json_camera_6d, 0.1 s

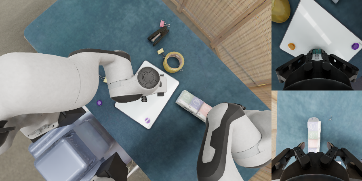R 371 125 695, 0 10 99, -53 85 -9, 85. L 38 -5 814, 0 10 99, 1 99 -10, 29. Camera 841, 0 -11 -99
{"right": {"position": [0.371, 0.125, 0.695], "rotation": [0.850, 0.525, -0.050, -0.528, 0.845, -0.088], "gripper": 0.085}, "left": {"position": [0.038, -0.005, 0.814], "rotation": [1.000, -0.012, 0.003, 0.012, 0.994, -0.104], "gripper": 0.029}}

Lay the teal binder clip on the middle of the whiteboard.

{"right": {"position": [0.371, 0.125, 0.695], "rotation": [0.850, 0.525, -0.050, -0.527, 0.845, -0.087], "gripper": 0.085}, "left": {"position": [0.039, -0.004, 0.814], "rotation": [1.000, -0.016, 0.007, 0.016, 0.994, -0.109], "gripper": 0.000}}
